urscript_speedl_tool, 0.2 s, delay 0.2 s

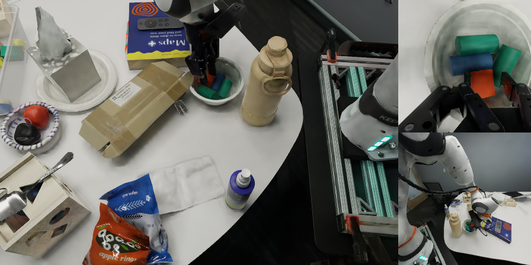R 27 677 524, 18 91 -37, -50 -24 -83, 45. Camera 727, 0 89 46, 100 0 0

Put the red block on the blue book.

speedl(in_tool([-0.002, 0.000, 0.000, 0.00, 0.00, 0.00]), a=5)
rq_move(124)
